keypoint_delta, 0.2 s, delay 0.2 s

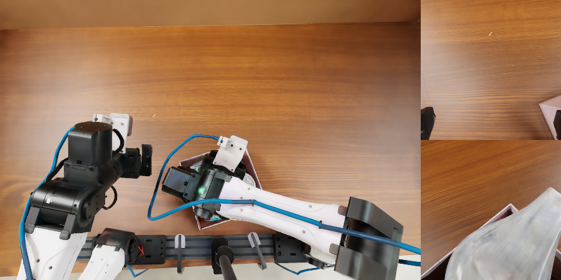R 50 654 165, 28 68 68, 93 -1 -38, 42. L -190 587 165, 5 82 57, 100 -1 -7, 95. Camera 787, 0 95 30, 100 0 0

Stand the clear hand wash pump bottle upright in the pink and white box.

R503514501510504495501500498 L500500500505500499496500500
